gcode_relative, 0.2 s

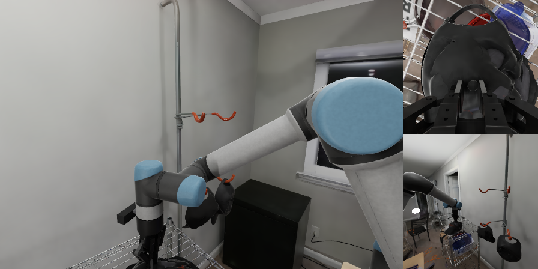R 520 381 98, 0 0 -100, 39 -92 0, 17. Camera 59 636 576, 70 -69 -18, -70 -71 1

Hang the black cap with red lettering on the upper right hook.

G91 G1 X-0.1 Y-1.2 Z5.8 A0.0 B0.0 C0.0 S0.0
